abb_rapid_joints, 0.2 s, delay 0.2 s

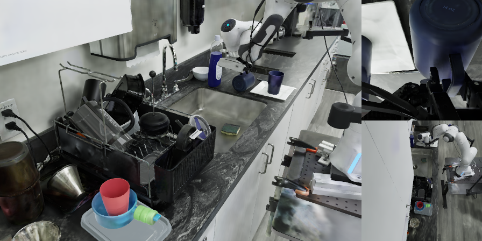R joints -38 44 -2 -93 -61 141 112, 517 -546 255, -12 -62 -77, 97 -24 4, 22. Camera 159 918 776, 39 -78 -49, -89 -45 1
MoveAbsJ [-38.3,44.5,-1.6,-92.6,-61.0,141.1,112.3], vmax, fine, tool0;
g_MoveTo 22.5;

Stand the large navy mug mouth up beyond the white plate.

MoveAbsJ [-58.2,50.4,18.2,-77.8,-28.5,129.7,73.1], vmax, fine, tool0;
g_MoveTo 22.3;
